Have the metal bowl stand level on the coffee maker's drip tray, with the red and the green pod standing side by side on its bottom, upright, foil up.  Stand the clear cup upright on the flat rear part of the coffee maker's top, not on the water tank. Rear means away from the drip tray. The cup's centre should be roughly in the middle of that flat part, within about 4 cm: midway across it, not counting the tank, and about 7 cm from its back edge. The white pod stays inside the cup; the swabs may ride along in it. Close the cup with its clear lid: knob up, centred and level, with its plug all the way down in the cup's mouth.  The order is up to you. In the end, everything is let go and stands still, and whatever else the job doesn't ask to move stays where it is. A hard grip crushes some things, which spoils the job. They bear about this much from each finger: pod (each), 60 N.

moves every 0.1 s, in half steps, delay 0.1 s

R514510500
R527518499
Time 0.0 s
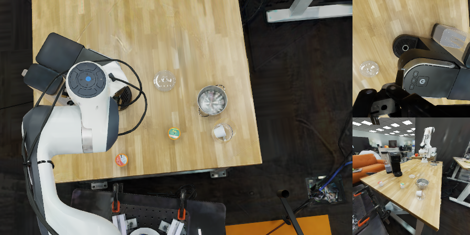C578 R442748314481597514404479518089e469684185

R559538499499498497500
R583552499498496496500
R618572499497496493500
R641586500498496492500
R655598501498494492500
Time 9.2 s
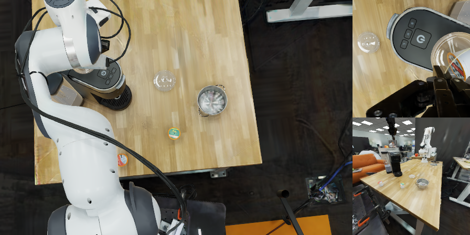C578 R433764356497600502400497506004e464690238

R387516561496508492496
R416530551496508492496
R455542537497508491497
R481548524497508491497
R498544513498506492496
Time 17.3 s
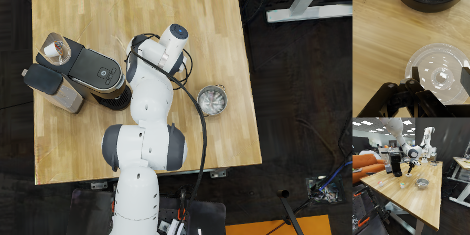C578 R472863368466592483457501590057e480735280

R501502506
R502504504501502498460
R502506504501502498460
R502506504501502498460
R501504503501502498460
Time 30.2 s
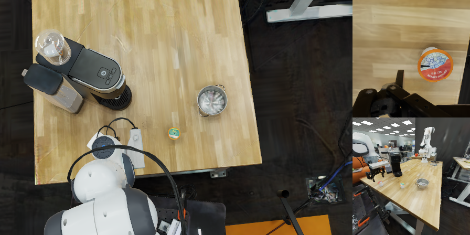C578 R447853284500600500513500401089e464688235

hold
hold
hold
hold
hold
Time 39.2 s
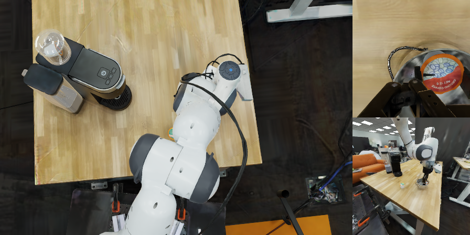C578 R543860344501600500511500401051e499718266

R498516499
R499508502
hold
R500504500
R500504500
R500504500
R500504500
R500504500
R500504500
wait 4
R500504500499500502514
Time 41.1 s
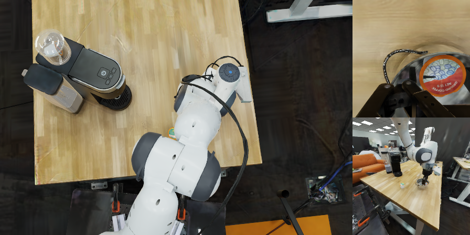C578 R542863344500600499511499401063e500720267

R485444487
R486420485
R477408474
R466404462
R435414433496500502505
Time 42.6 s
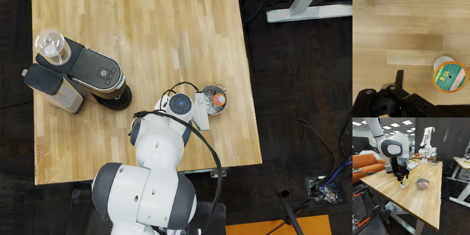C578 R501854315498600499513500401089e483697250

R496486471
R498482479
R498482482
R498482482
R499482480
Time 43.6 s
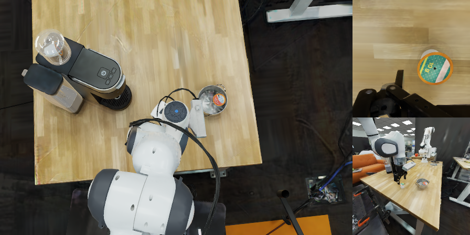C578 R500853310500600500511500401089e482695247

R501506503
R501506503
R502506504
R502506504
R501506503
R501506503
R501506503
R502504504
R502504504
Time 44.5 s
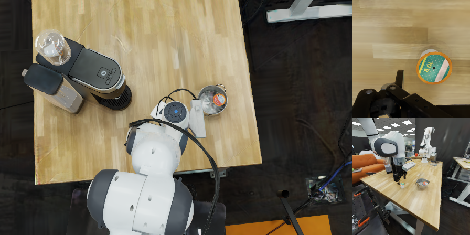C578 R499853310500600500511500401089e482695246

R501502506
R501500506
hold
hold
hold
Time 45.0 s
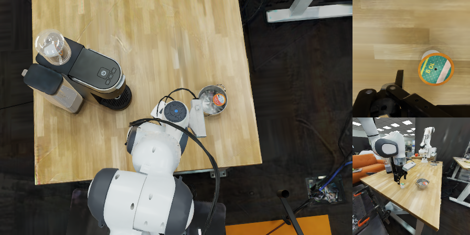C578 R500853310500600500511500401089e482695247

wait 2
R499518497500500500495
R498538499500500500495
R498552499500500500487
R498560499500500500490
R499544502500498500493
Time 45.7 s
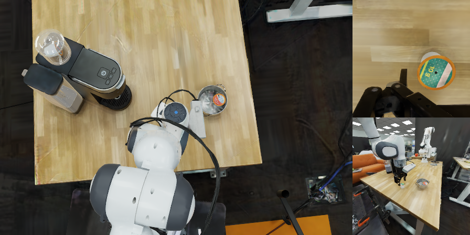C578 R500857310500600500511500401078e483697250

R499528504
R500510507
R500500507
R498498506
R498498503
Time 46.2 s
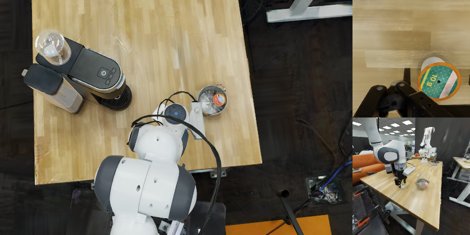C578 R500862310500600499512499401074e484700254

R497498501502500501460
R497500501502500501460
R498500499500500500460
R501500498500500500460
R502500497500502500460
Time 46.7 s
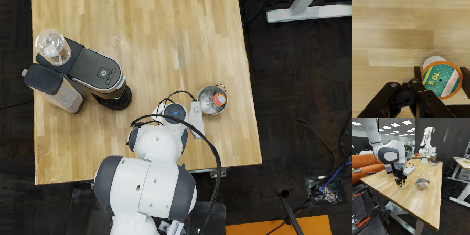C578 R499862311500600500512500401051e484700254

R502500497500502500460
R502500497500502500460
R502500497
R501500496
R501500496
R498500496
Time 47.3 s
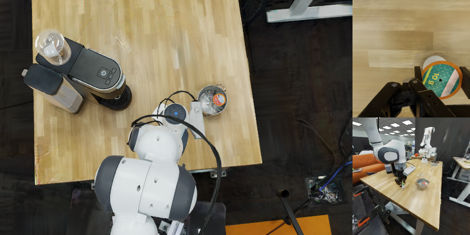C578 R500862311500600500512500401051e484700254

R498500496
R498500496
R498500496
R498500496
R498500496
R498500496
R498500496
R497500498
R497500498
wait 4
R498486499
R500470500
R507438507
R515406517
R538384543
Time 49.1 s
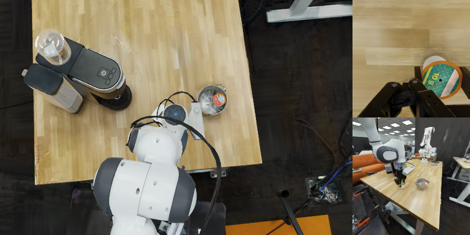C578 R499860310500600499511499401051e484699252

R558376560
R589394589
R612418612
R630458629
R636490641
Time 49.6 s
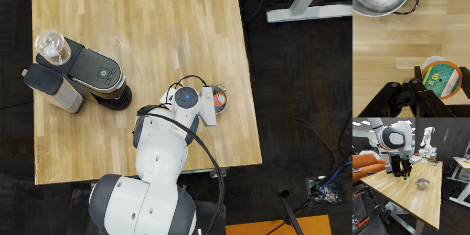C578 R510841321500600501509501400051e484694244

R626516634497494501490
R614530627497494501490
R583526599497494501490
R558516574497494501490
R533504550497494501490
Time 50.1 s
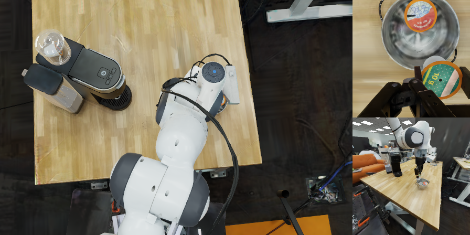C578 R529842339500600501509501400051e491702254

R522496535499494502490
R516492526499494502490
R514492519499494502490
R512494518499494502490
R512496518500494500490
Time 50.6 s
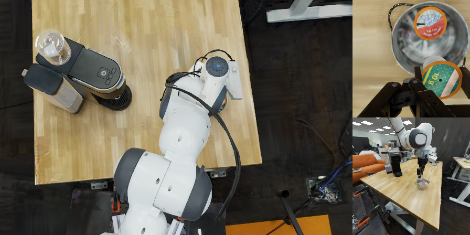C578 R531842342500600500509500400051e493705256

R511498515
R509500511
R504502505
hold
hold
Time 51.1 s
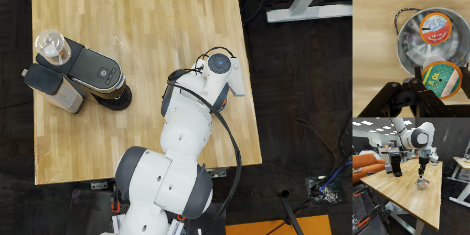C578 R532842344500600500512500401051e493706257

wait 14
R502510501
R504522505
R504546505
R504570505
R503584507
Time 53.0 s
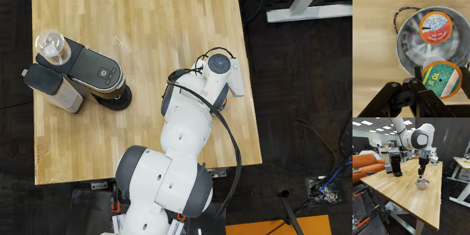C578 R532844344500600499512499401051e494707258

R503588509
R500574507
R497558508
R499536512
R500520514
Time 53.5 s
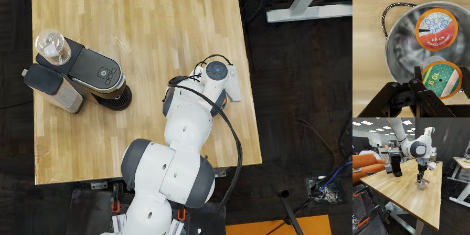C578 R531856342500600498512498401051e495712263

R501512516
R501510516
R503510514
R501510513
R500510510
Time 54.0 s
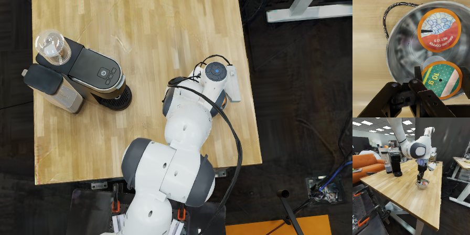C578 R531857342500600499512499401051e496713263

R500508507
R501512506
R501518503
R500520500
R501522498
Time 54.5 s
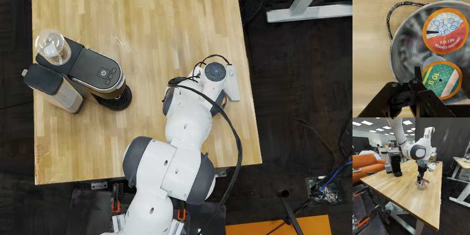C578 R531859344500600500512500401051e496715265

R501516498
R503508499
hold
hold
hold
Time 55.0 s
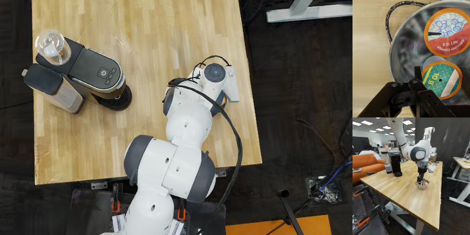C578 R531861344500600500512500401051e496716266

R501502496
R501502496
R501502496
hold
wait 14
R499502497498500499514
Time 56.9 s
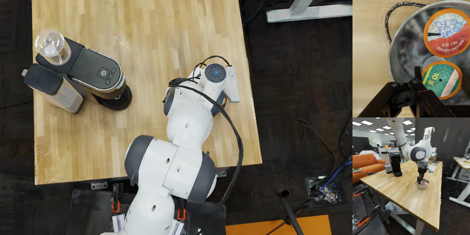C578 R531861344500600500511500401051e497716265

R499500497498500499512
R499500497498500499512
R500498500500498500505
R506478499
R512460494
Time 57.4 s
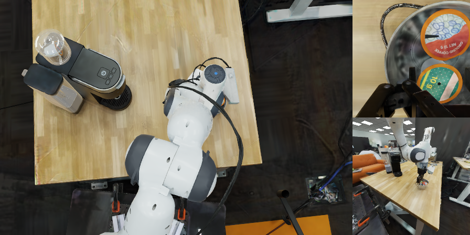C578 R531863342500600499511499401063e497716266

R511432495
R506408495
R500408500498498513500
R493416503496498524500
R492434519494500547495
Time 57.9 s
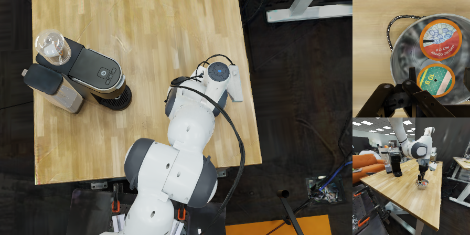C578 R533855343499600500510500401063e498714263

R494450537494500564495
R499468565495500577482
R502486589497500585485
R501504600500500580479
R497514603502500574489
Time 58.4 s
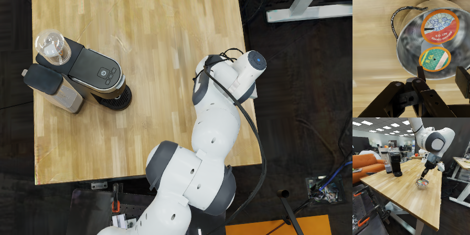C578 R533847346463593493508496400044e510720261

R496512587505498559488
R498502574507498546500
R496488558510498531500
R493480546510496521500
R488476535510496514500
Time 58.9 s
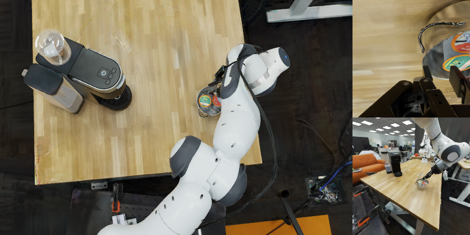C578 R535851354439579493506496400030e521745266

R485474529509496511500
R482474522508496510500
R482474519506496509500
R485480514504496508500
R490490510504496505500
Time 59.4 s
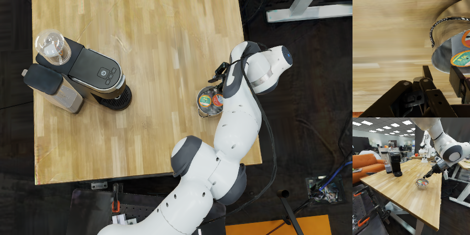C578 R534849357436576494507498400030e522748267

R494500505
R499504502
R500504500
hold
hold
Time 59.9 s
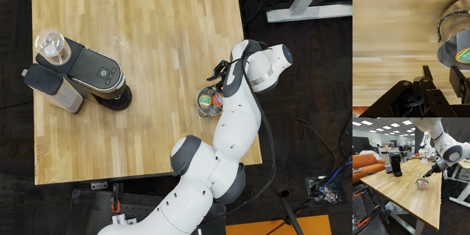C578 R533848358434575495508500400030e521750267

hold
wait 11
R499510497
R499524497
R498546496
R496566495
